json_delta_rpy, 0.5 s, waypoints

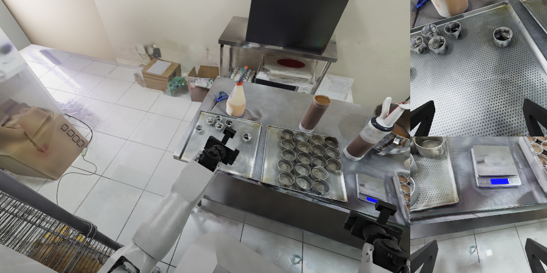R 593 -280 99, 77 -7 -63, 3 -99 15, 89. L 603 281 112, 79 8 -61, 0 -99 -14, 89. Base. Head 31 51. Camera 121 81 825, 53 33 -78, 53 -85 0

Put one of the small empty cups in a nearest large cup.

{"right": {"rotation": {"roll": 0.0, "pitch": -0.1, "yaw": 0.0}}, "left": {"position": {"x": 0.0, "y": -0.2, "z": 0.0}}, "base": {"forward": 25.1, "left": -2.7, "turn_left": -2.2}, "head": {"pan": 0.0, "tilt": -0.1}}
